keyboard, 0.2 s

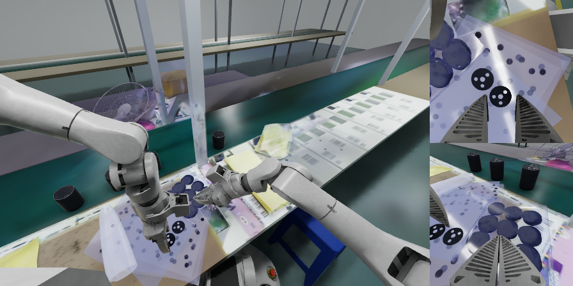R -75 595 398, -71 67 22, 30 0 95, 0. L -166 609 251, 0 100 0, 24 0 -97, 57. Base. Camera 627, -1 62 78, 100 1 0

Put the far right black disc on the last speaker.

L> w1 x4
